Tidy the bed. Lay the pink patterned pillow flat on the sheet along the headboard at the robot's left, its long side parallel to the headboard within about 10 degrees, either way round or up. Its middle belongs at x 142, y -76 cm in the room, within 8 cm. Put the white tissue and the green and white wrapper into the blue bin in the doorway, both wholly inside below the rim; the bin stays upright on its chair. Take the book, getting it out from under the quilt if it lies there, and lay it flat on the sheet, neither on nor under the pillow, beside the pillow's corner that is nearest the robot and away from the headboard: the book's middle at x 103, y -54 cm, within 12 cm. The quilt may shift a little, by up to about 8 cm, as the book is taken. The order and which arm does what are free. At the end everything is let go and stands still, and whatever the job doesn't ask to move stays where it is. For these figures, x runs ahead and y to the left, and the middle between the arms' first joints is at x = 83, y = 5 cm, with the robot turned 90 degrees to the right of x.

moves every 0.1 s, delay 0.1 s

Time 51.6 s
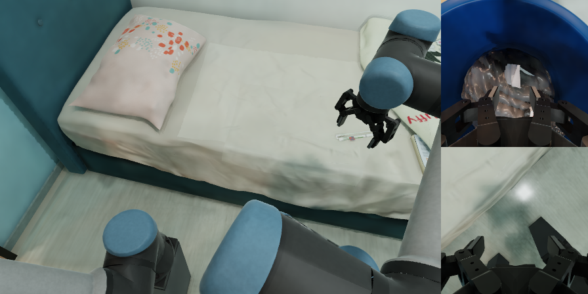C553 R585642365501600498560498420085 L240655269480598496480500598042

L536440510499500504507
L540442511499500505507
L547444513499500506515
L555442515499500507510
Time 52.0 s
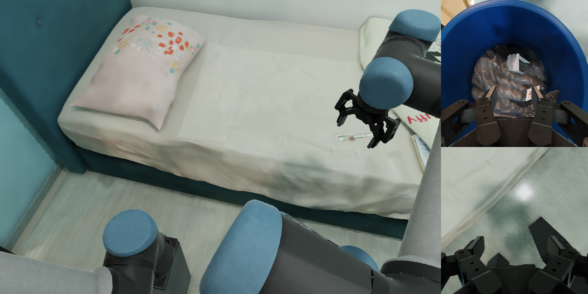C553 R585642365501600498560498420085 L249639270476597495479500598048

L562439516498500508517
L550452514499500506517
L552452514498500507511
L554451515498500507517
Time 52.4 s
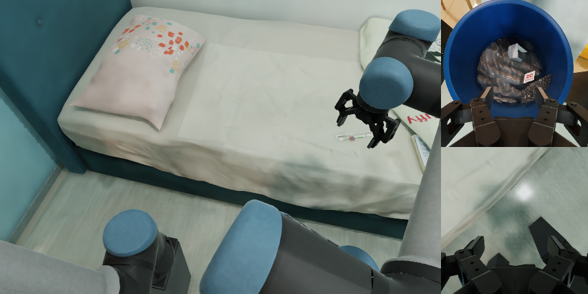C553 R585642365501600498560498420085 L262626273470595494479500598060

L560446516498500508511
L563443517498500508516
L565442517498500509516
L555450514499500507513
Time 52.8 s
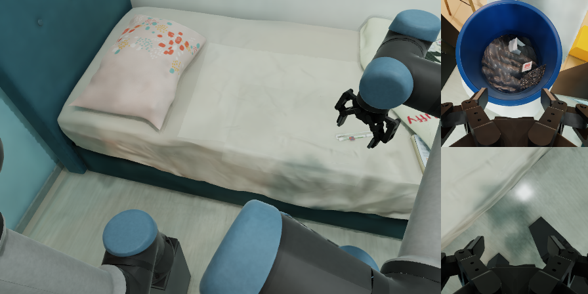C553 R585642365501600498560498420085 L275614277465593492479500598073

L546459512499500506511
L531472508499500504506
L520483506
L512491504
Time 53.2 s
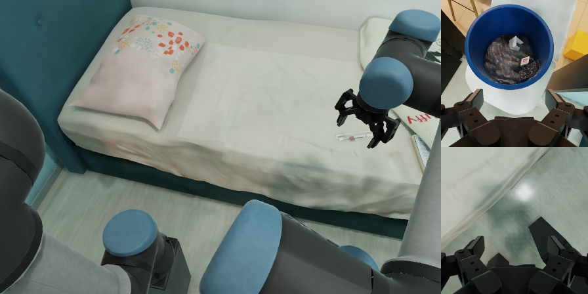C553 R585642365501600498560498420085 L286604279460591491479500598084

L507495503
L505497503
L503498502
L503499502
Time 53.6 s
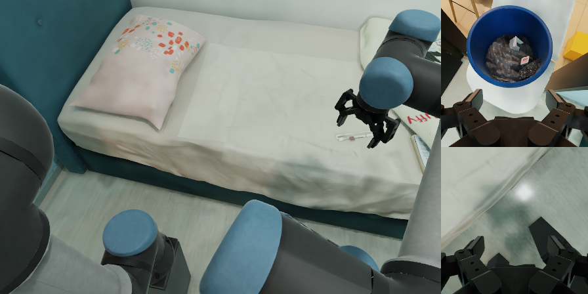C553 R585642365501600498560498420085 L288603280459591491479500598085

L502500502
hold
hold
hold
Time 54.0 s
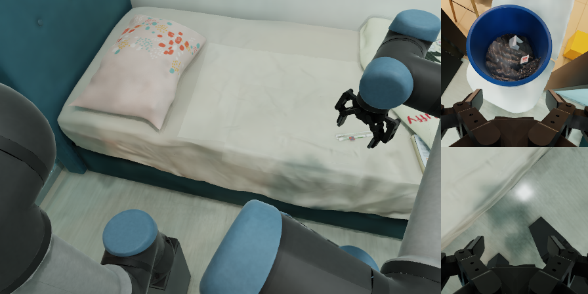C553 R585642365501600498560498420085 L288602281459591491479500598085

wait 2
R507500505
R526501517502499500500
R556504534504497499500
R594509551506495498500
R633516561508493497500
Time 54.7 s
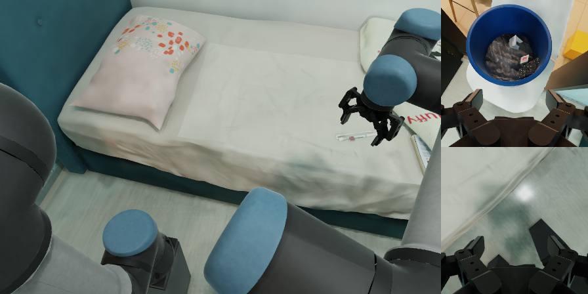C553 R590643368501600499561499420085 L288602281459591491479500598085

R615515549507494497500
R642524546508493495500
R608519530506495496500
R635529525506494494500
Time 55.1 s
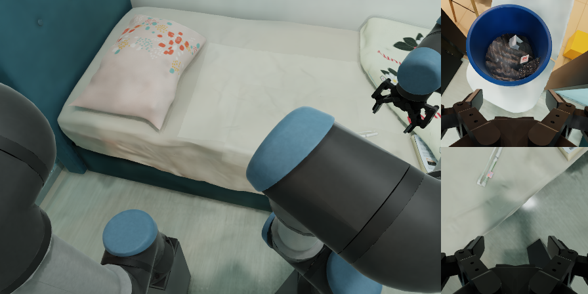C553 R619646381503600505565502424085 L288602281459591491479500598085

R604523516505495496500
R632534509505494494500
R602527504504495495500
R623537496504494494500
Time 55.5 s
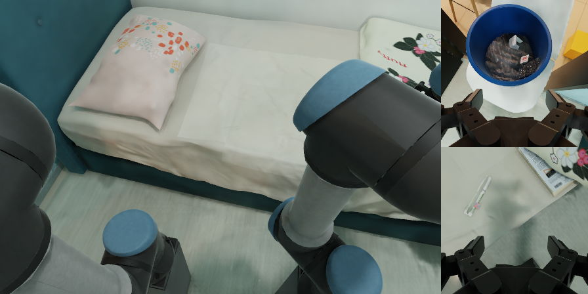C553 R647653387506599510568503427085 L288603281460591491479500598085

R632543487504494493500
R607536487503495494500
R602536482503496494500
R579529482502497495500
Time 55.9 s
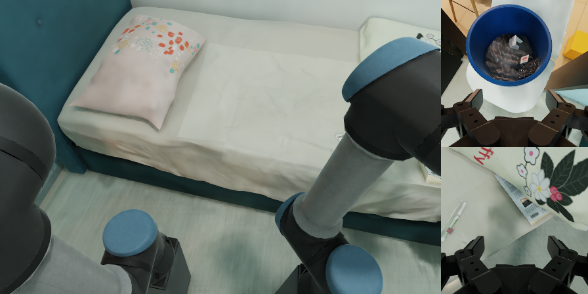C553 R675662386510599513572502430085 L288603281459591491479500598085

R555521486501498496500
R535513491501499497500
R520507495
R510503497
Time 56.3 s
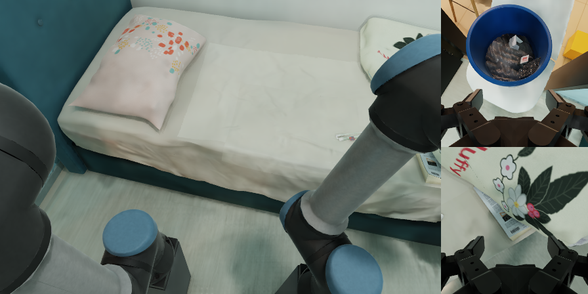C553 R690667382514598515573500432085 L288603281459591491479500598085

R506501499
R504500499
R502500500
hold
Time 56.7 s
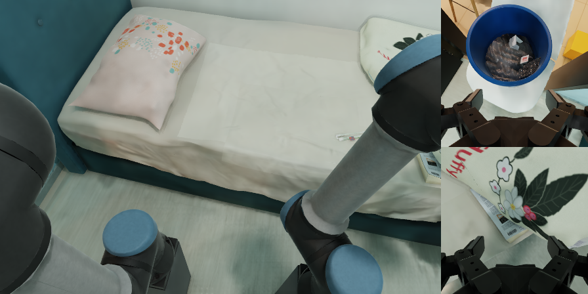C553 R692668382514598515573500432085 L288603281459591491479500598085

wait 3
L500500505500501500500
L501501519500504499500
L503503542500509498500
L508506571500516497500
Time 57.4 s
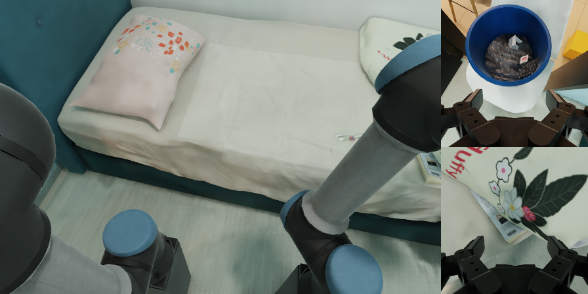C553 R692668382514598515573500432085 L288603282459591491480500598085

L515510601499523495500
L526514629499529493500
L524512607499524494500
L536514623498529493500
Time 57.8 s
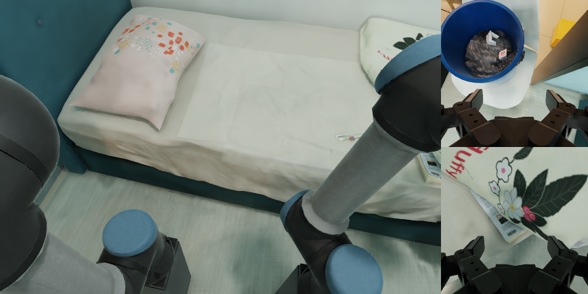C553 R692668382514598515573500432085 L290604303461592498496501600085

L551516637497533493500
L545514611497528494500
L562517628496533493500
L550513594497525494500
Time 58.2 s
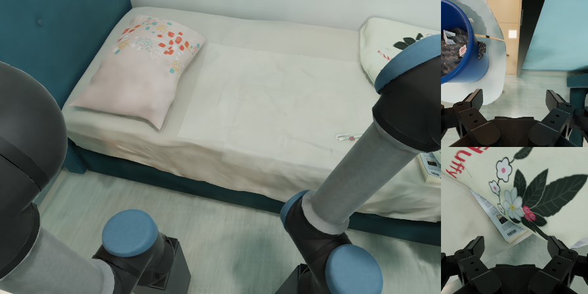C553 R692668382514598515573500432085 L299607332466594505520502598085

L570516612496531493500
L557513584497524495500
L580516603496532494500
L565513578496525495500
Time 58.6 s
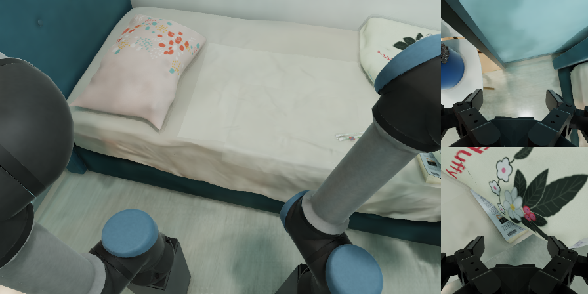C553 R692668382514598515573500432085 L312610357472596510542503591085

L590516594495533494500
L573513570496525495500
L599517583494533494500
L579514562495526496500
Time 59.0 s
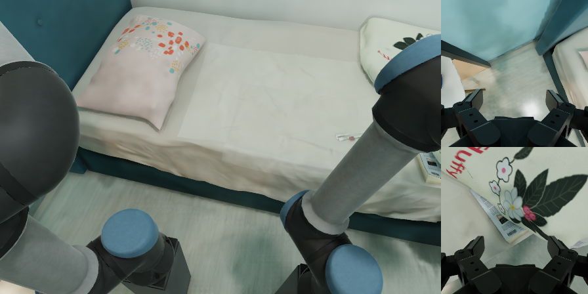C553 R692668382514598515573500432085 L329613379479597513563504578085

L604517571494533495500
L627520573493539494500
L607517557494533495500
L625519554492538495500
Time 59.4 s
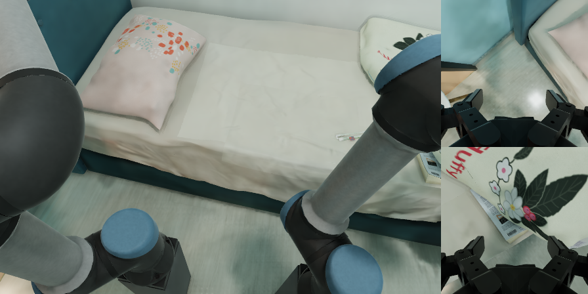C553 R692668382514598515573500432085 L352616397486598513581504559085

L594514536494528497500
L610517532493532497500
L622518527492536497500
L600515519493529497500
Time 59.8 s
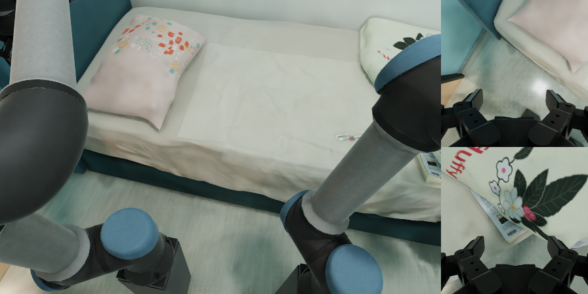C553 R692668382514598515573500432085 L378620408492599511594503535085

L608517513492533497500
L609517505492533498500
L611518499492535498500
L607518493492534498500
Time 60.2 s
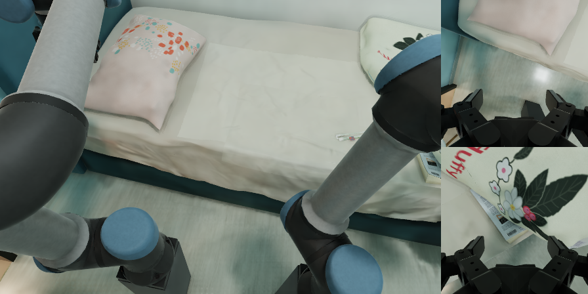C553 R692668382514598515573500432085 L404623413497600507600502508085

L595516488493531499500
L577514486494525499500
L556510487495518500500
L536507490497512500500
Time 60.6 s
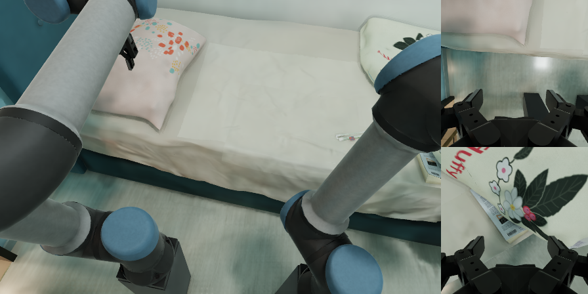C553 R692668382514598515573500432085 L427627412500600502598501482085

L521505493498507500500
L511504495498504500500
L505503496
L503503496
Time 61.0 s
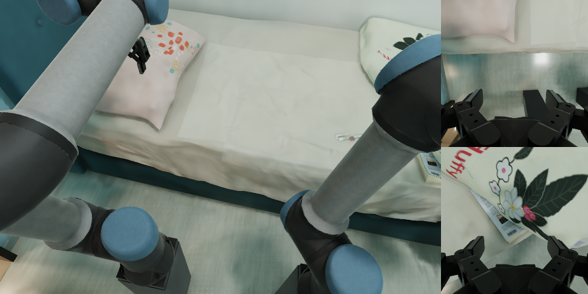C553 R692668382514598515573500432085 L433627411500600501597500475085

L502502497
L501502497
L501502498
hold
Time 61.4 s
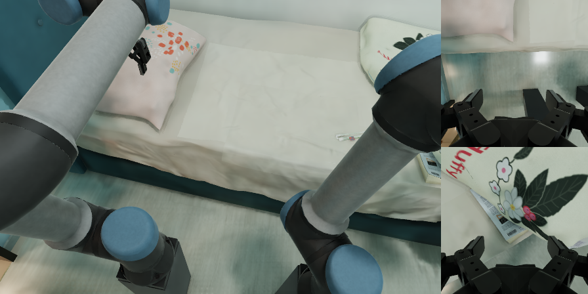C553 R692668382514598515573500432085 L434628410500600500597500474085

hold
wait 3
L503498505
L515497518501504500500
L535496538501509500500
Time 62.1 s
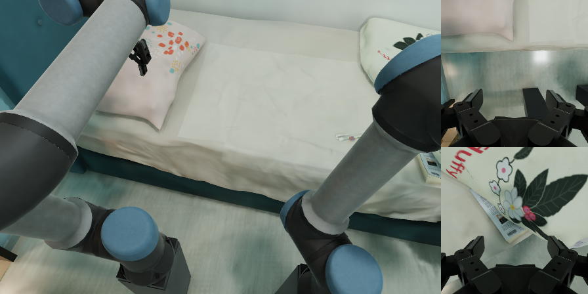C553 R692668382514598515573500432085 L434628410500600499597500474085

L562496561501515500500
L593498583501521500500
L582499571501518500500
L609505581501522500500
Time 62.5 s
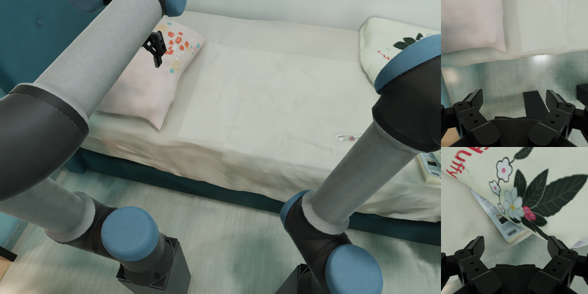C553 R692668382514598515573500432085 L446628422500600499593500464085

L585505560501517500500
L617513569501522500500
L593511552501517500500
L632522561500523500500
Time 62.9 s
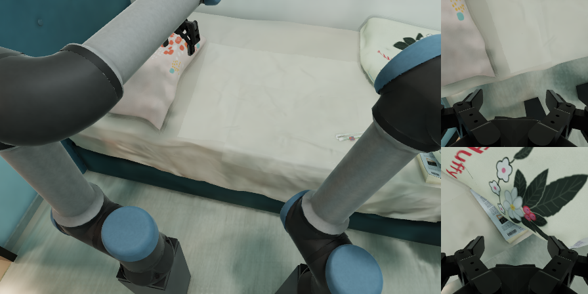C553 R692668382514598515573500432085 L469629439500600499586500449085

L606519546500518500500
L648533549501524500500
L618528535501518500500
L659544532501524499500
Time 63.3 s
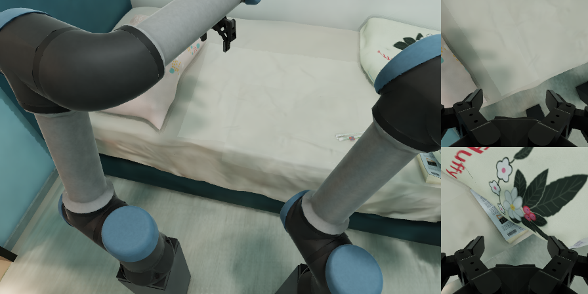C553 R692668382514598515573500432085 L497634451499600499576500435085

L625536522501519499500
L664554513501525499500
L629543507501519499500
L597533503500514500500
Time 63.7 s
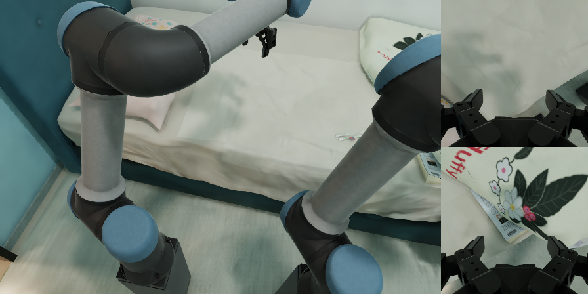C553 R692668382514598515573500432085 L531644457500600500564500423085

L627549491500519500500
L599539491500515500500
L641562475500521500500
L612550478501517499500
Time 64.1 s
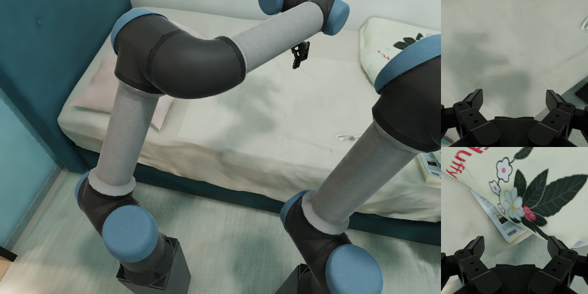C553 R692668382514598515573500432085 L558654457499600499552500415085

L640568460501521499500
L607554467501516499500
L625568451501520499500
L594553460500515499500
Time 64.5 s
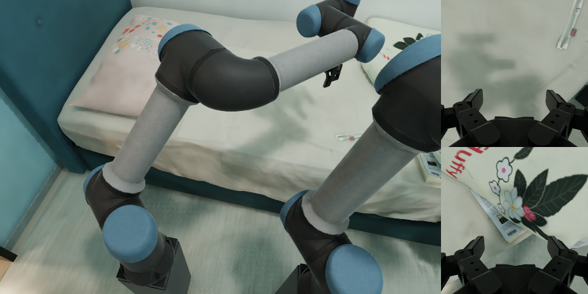C553 R692668382514598515573500432085 L588668449499600500538500408085

L605563447500517500500
L578548459500513500500
L583554450500514500500
L577553449501514499500
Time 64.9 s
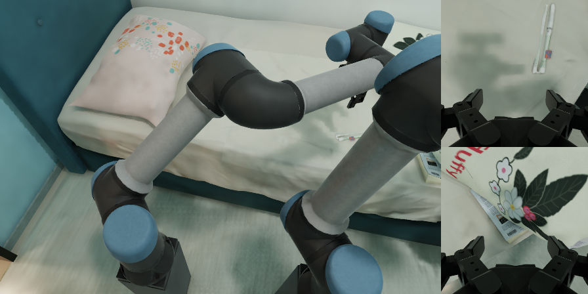C553 R692668382514598515573500432085 L611682439499600499526500403085

L565546455501512499500
L547534467501509499500
L529521480500505499500
L516512490
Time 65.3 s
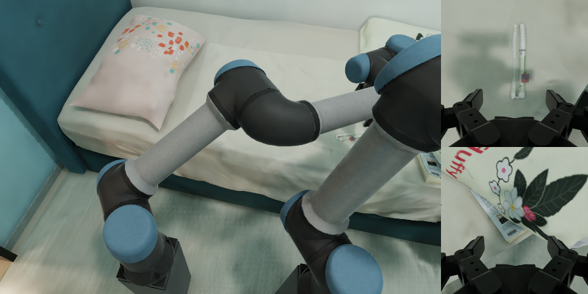C553 R692668382514598515573500432085 L626692428499600500516500401085

L509506496
L505503499
L504502500
L503501501
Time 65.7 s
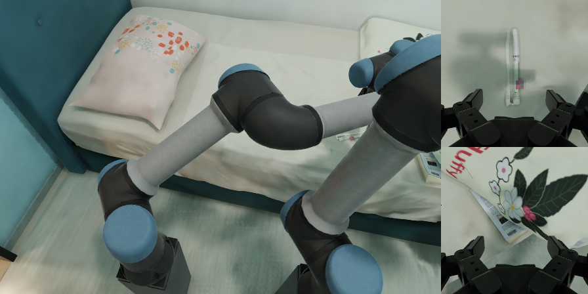C553 R692668382514598515573500432085 L629694426500600499515500401085

L502501501
hold
hold
hold
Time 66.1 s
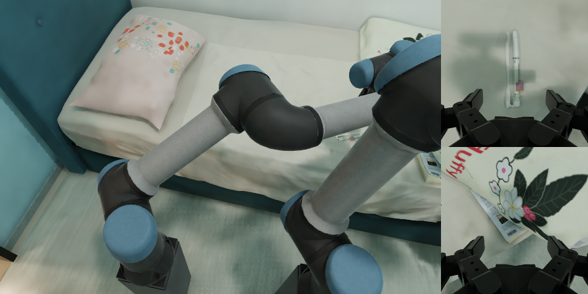C553 R692668382514598515573500432085 L630695426500600500515500401085

hold
L503522502
L509565503
L511587504
L509578503
L505557502
L502534500
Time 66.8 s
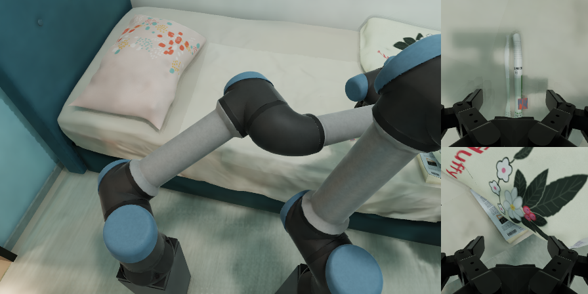C553 R692668382514598515573500432085 L632710427501600500514500401085

L500518499
L499509499
L499502499
L499497499
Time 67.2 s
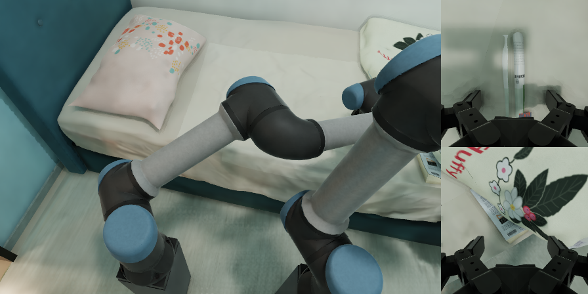C553 R692668382514598515573500432085 L633718427500600500514500401085

L499494500
L499493500
L499493500
L500494500
L500495500
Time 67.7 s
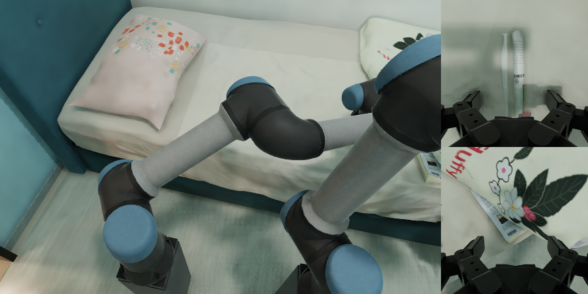C553 R692668382514598515573500432085 L632718427500600500515500401085

L500496500
L500498500
hold
hold
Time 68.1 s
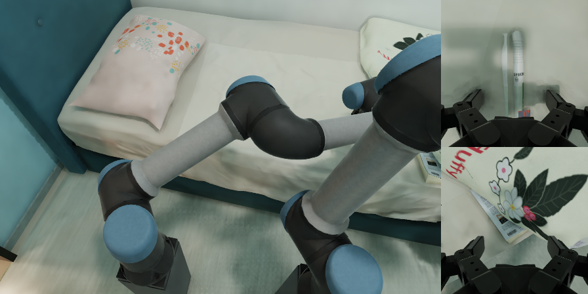C553 R692668382514598515573500432085 L632717427500600500515500401085

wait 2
L501490500
L501479500
L498457500
L495438500
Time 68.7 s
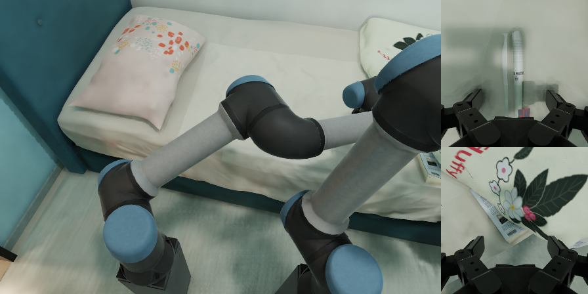C553 R692668382514598515573500432085 L632715427500600500515500401085

L493435499501500500500
L492437499
L494453500
L496469500
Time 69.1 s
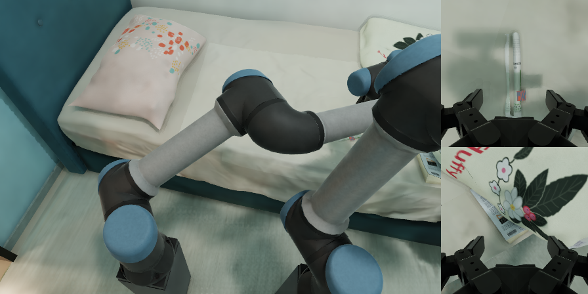C553 R692668382514598515573500432085 L631701427500600500515500401085

L498482501
L499490501
L500494501
L500496501
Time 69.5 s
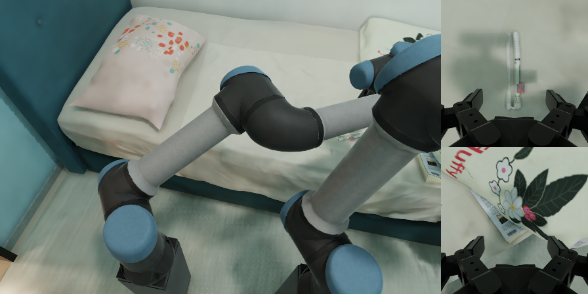C553 R692668382514598515573500432085 L630696427500600500515500401085

L500497501
L500498501
hold
hold
